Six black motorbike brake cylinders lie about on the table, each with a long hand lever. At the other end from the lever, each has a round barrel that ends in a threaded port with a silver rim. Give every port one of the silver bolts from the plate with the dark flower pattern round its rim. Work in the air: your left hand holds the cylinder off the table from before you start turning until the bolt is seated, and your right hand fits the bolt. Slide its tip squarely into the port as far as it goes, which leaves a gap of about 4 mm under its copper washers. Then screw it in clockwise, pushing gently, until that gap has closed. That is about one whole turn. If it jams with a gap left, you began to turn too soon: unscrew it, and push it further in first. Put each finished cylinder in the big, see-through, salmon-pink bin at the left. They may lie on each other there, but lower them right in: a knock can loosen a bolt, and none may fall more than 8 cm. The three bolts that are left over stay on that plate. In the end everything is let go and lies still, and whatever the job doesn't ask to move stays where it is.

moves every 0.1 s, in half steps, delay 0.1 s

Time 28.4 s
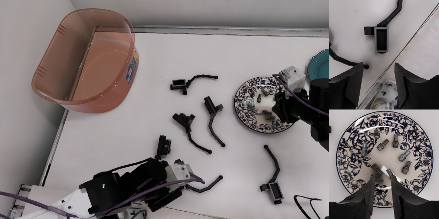C565 R560699335463562570589501546025 L467697274546586520540499408049

hold
hold
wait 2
R494504511500516500500 L506508501
R487506521500532500500 L511518502
R483508531502548500500 L515526503
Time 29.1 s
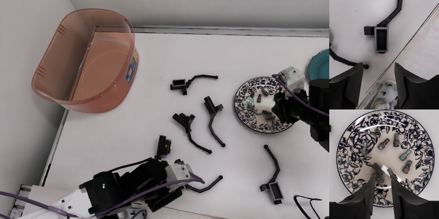C565 R558701335465563569589502545025 L467697274546587520540499408049

R490502545504560499500 L519530505
R500494555508570501500 L522526508
R507488560510574500500 L524524510503500493500
R506488558510576500500 L524522512505500493500
R508492553510576500500 L522522510505500493500
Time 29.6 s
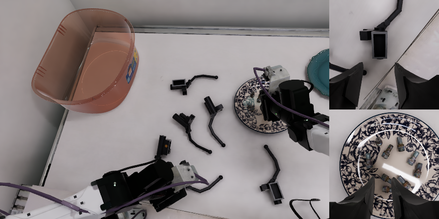C565 R552703340486565574598501519025 L469704274545588518539499408049

R509494549510578500500 L522520510503500493500
R514500542506578499500 L520518511503500493500
R518506533506572497500 L520518509503500495500
R523512526504564497500 L518518507503500495500
R528522511503550495500 L518518507503500495500
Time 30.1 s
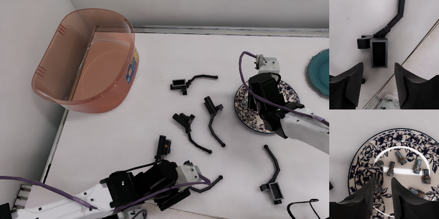C565 R547704348511563577599501485025 L472708275545587518539499408049

R531530503503538495500 L514518508503500495500
R528530499503528495500 L514516508503500495500
R524526500505520495500 L514512508505500493500
R521522502508516497500 L514508508505500493500
R519512503508514497500 L509504506503498495500
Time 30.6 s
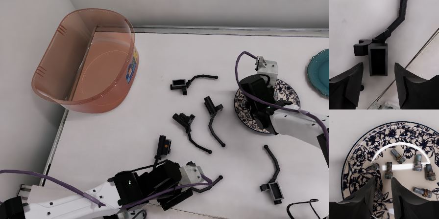C565 R548710348520565573597500475025 L473712275544588518539499408049

R518512501508514497500 L507504507
R520516498506512497500 L507506507
R520520496505512495500 L507508507
R519524494505512495500 L507508505
R521522492505512495500 L505506505
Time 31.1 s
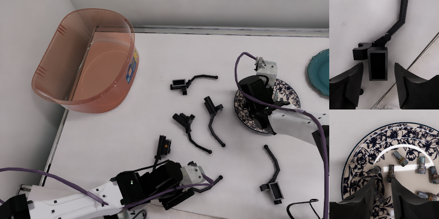C565 R548711350520563575596501474025 L474713276545588518539499408049

R523520490503512495500 L505504505
R524520487501512496500 L503502506
R524520486499510494500 L503500504
R524520486499510494500
R524520486499510494500
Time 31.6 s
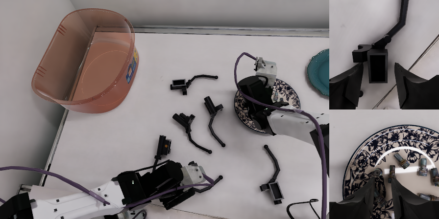C565 R548711350520562576596502473025 L474714276545587518539499408049

R524520486497510494500
R521520484495508495500
R521520484495508495500
R520520484493506493500
R518520485493504493500
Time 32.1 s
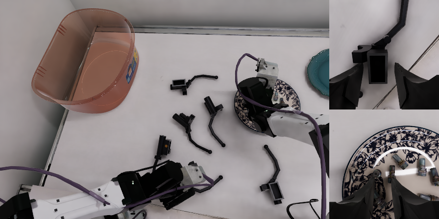C565 R548711351522559577595504470025 L474714276546587518539498408049

R515520483491502494500
R515520483491502494500
R515520483491502494500
R513520483491502494500
R511520484491500496500
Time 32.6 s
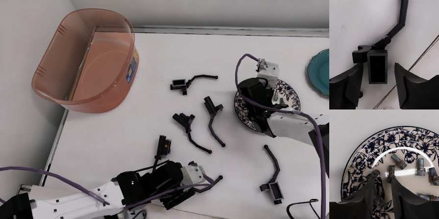C565 R549711350523559577595503469025 L474714276546587518539498408049

R510518486491500496500
R508518486491500496500
R507518484491500496500
R514502489491504496500
R521488492491508496500
R523486494491510496500
R524486496491510497500
R520492498493506497500
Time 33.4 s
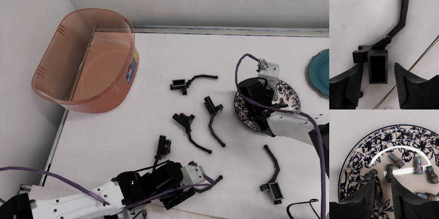C565 R550712350526560575594501467025 L474714276546587519540499408049

R516498501
R509500504
R498496513505500505500
R493494518509500506500
R493496518509500506500
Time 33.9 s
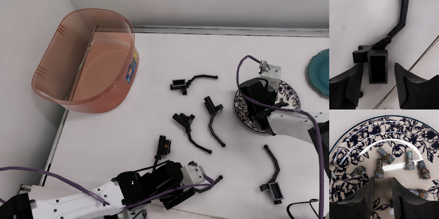C565 R553715347530563571593496465025 L474714276546587519540499408049

R493496518507500507500
R494496513505500505500
R494496511503498506500
R494496509503498506500
R494496509
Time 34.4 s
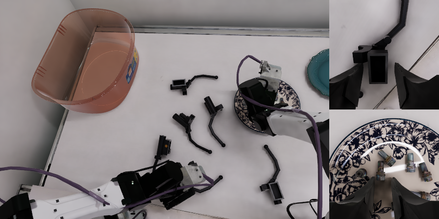C565 R553715348530562572593497464025 L474714276546587519540499408049

R494496509
R494496509
R495496507
R495496507
R495496505
R495496505
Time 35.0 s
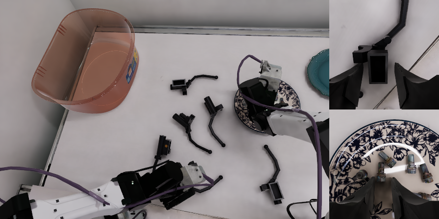C565 R553715349530562573593498464025 L474714276546587519540499408049

R494496503
R494496503
R494496503
R494496503
R490496500500496500500
R485498497500492500500
R479498494500488500500
R481498493500488500500
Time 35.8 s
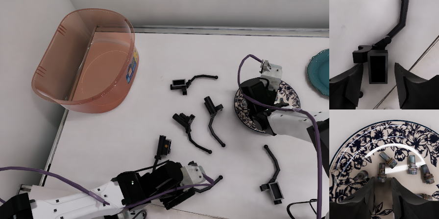C565 R552715349528562573594499465025 L474714276546587519540499408049

R484498493502490500500
R486498492500492500500
R488498492500494498500
R488498492
R488498492
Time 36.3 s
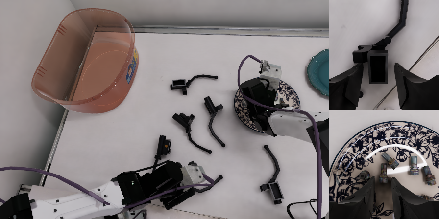C565 R552715350527561574594500466025 L474714276546587519540499408049

R490498492
R490498492
R495498493
R497498492
R497498494
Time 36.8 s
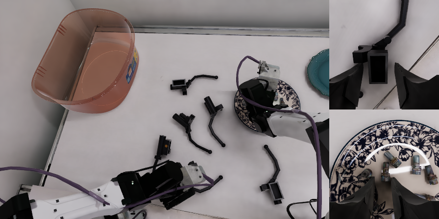C565 R551715349526561575595499468025 L474714276546587519540499408049

R499498496
hold
R504500497
hold
hold
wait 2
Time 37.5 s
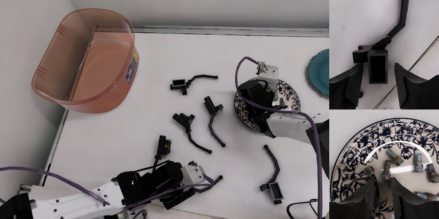C565 R550715349525562575595499469025 L474714276546587519540499408049

hold
hold
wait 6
R502500502500502500475 L500500500500500500460
R502500502500502500475 L500500500500500500460
R500500502500500502484 L500500500500500500460
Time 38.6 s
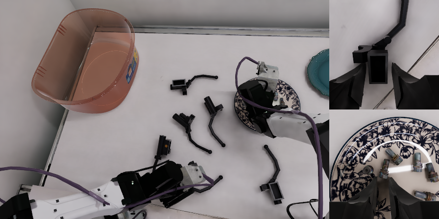C565 R551715348526562574595498469000 L474714276546587519540499408028

L500500500500502500473
L500500500500502500472
L500500500500502500472
R498470502 L491474496
R496442503502500502500 L482446493
R489422496503496493500 L475424498500494498490
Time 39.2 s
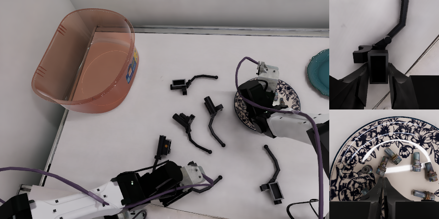C565 R551715347525563573595498469000 L473713276545587518540499408028

R482404499508494486500 L479406510501490496490
R463404497514486475500 L481412532501476494490
R452410492516480463500 L474428547497464494490
R453418486518478452500 L466450559495454495490
R459420485519478448500 L467460563495450493490
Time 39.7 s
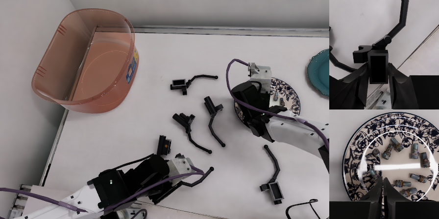C565 R545707341524563574597488479000 L467701279544586524550498413028

R463418484521480445500 L475462565496448489490
R465416484523482445500 L482458568497448484490
R464416482522482443500 L485454572499448482490
R464416480522482443500 L485454576501448482490
R464416480523482445500 L485454576501448482490
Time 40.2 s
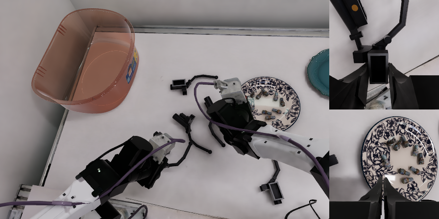C565 R535700334525554581592460498000 L458699288535587535576495435028

R462414480523482445500 L485456576503448481490
R460412479523482447500 L486456578501448482490
R457412477523482447500 L486454582503446481490
R455412478523482447500 L485452588505446481490
R453414476523482449500 L484452590507446482490
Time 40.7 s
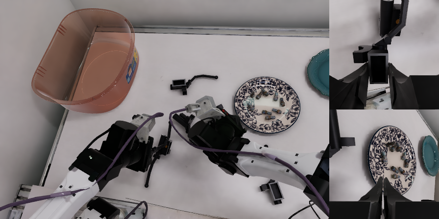C565 R525693325524541588570430514000 L451696299525587542594489467028

R451414476524482451500 L480452593509444482490
R447414477524482453500 L481450597511444484490
R445416475522482453500 L480448601513442483490
R444418473522484453500 L476448604514442485490
R442420472522484453500 L490446603512440486490
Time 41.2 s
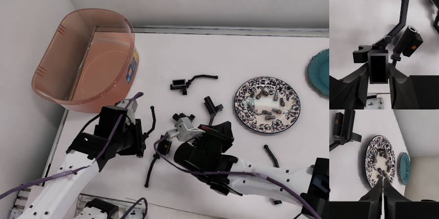C565 R517686319518532593545413521000 L446695308516588544599484496028

R440422470522484453500 L506440603511440484490
R444430472520484456500 L539434594509446484490
R449436475519486460500 L560434585507448482490
R456440480518490466500 L565440569505456483490
R460444481517492470500 L572444558501456484490
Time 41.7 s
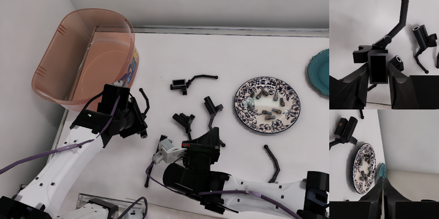C565 R506677311507522597512403521000 L453688322509588547593476527028

R462448479515494471500 L567446555499456484490
R461450477515492471500 L569444557499454484490
R458454483514494475500 L573442558499454484490
R458456493515496481500 L575444554499454484490
R460462501513498483500 L573446554497454484490
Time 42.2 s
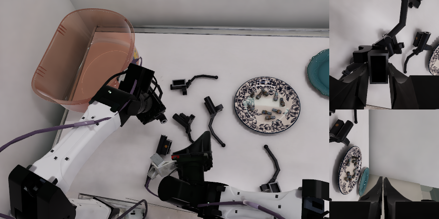C565 R500674307501519598492402519000 L467682329507589545585471545028

R455466520513502492500 L546458540500464488490
R450470536512502498500 L519470527501474494490
R448474548511504504500 L499480514502482498490
R455480553509506506500 L493480516504488499490
R463482553508506509500 L497478519506492499490
